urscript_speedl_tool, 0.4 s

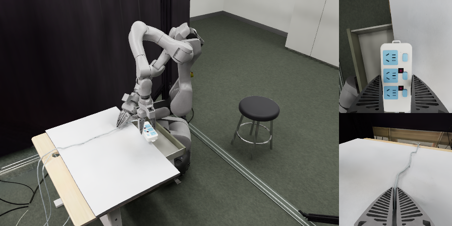R -329 1160 1547, -45 57 -68, -83 -1 55, 6. L -136 1130 1465, 1 100 0, -89 1 -45, 78. Base. Camera 1187, 0 56 83, 100 0 0

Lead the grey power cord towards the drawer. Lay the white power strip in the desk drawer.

speedl(in_tool([-0.084, -0.058, -0.098, 0.03, -0.03, -0.02]), a=5) # right
rq_move(255) # right
speedl(in_tool([-0.050, -0.178, 0.086, -0.01, -0.01, -0.36]), a=5) # left
rq_move(123) # left
set_base([0.000, 0.000, 0.000])
